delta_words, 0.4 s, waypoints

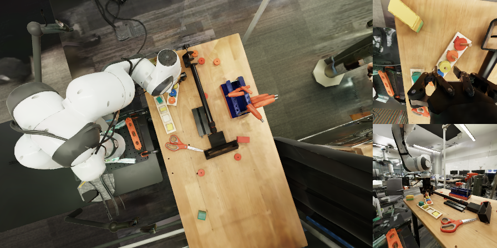R -72 1029 272, -2 100 -1, 93 2 37, 51. Camera 1072, 0 100 6, 100 1 0

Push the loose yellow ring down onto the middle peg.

R right 8 down 7 away 6 tipaway 1 ccw 1 tipright 1 open 3
